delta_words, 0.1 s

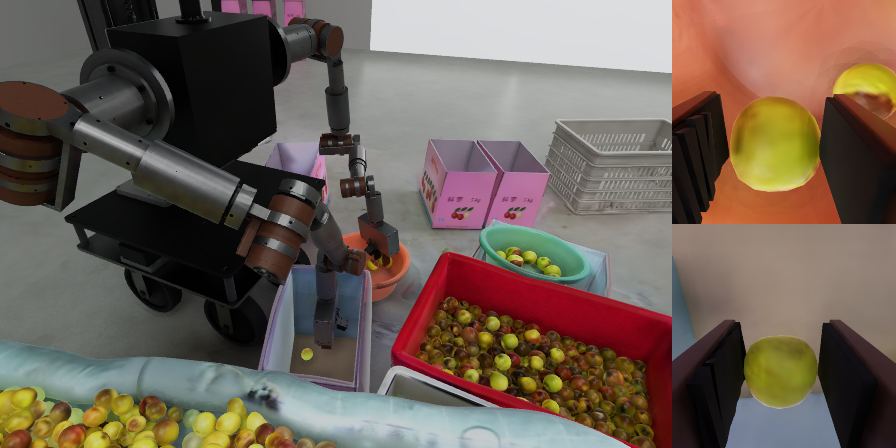R -23 856 720, 0 100 0, -10 0 -99, 32. L 150 854 1048, 17 99 3, -56 8 82, 36. Base. Camera 952, 0 56 83, 100 0 0

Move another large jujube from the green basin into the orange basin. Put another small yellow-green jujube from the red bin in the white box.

R down 11 near 1 tipaway 0 close 6 L down 9 tipaway 0 close 5 B500500500
